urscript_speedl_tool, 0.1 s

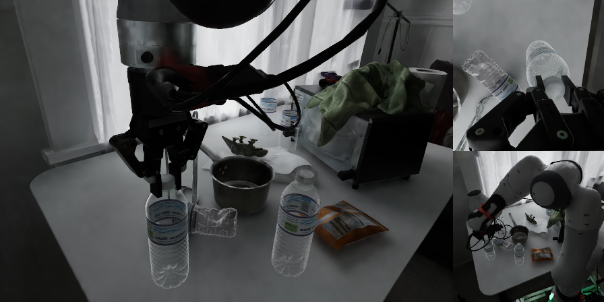R -79 226 351, 0 100 0, -74 0 -67, 28. Camera 412, 2 43 90, 100 -4 0

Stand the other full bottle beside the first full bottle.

speedl(in_tool([0.018, -0.006, -0.061, 0.00, 0.00, 0.00]), a=5)
rq_move(255)
